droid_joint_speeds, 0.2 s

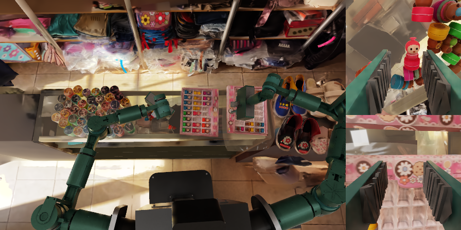R joints -19 43 11 -92 76 72 -23, 463 -290 101, 15 20 -97, 98 -13 13, 34. L joints 9 91 5 -57 -77 81 146, 492 98 54, 14 5 -99, 65 75 13, 29. Camera 78 45 1272, 30 -1 -95, -6 -100 -1

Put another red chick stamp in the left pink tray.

[0.00, 0.00, 0.00, 0.00, 0.00, 0.00, 0.00, 0.57, 0.01, -0.01, 0.01, -0.04, 0.01, -0.01, -0.03, 0.63]
